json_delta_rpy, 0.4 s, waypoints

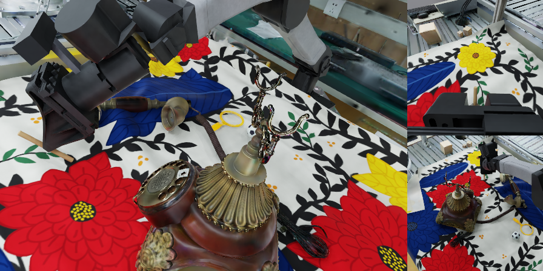R 643 -102 42, 67 -36 -64, -50 -86 -4, 5. Camera 765 254 369, -65 -46 -60, -69 69 22

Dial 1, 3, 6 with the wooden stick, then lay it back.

{"arm": {"position": {"x": -6.5, "y": -4.9, "z": -33.2}, "rotation": {"roll": -0.1, "pitch": 2.4, "yaw": 0.0}, "grip": 0.00}}
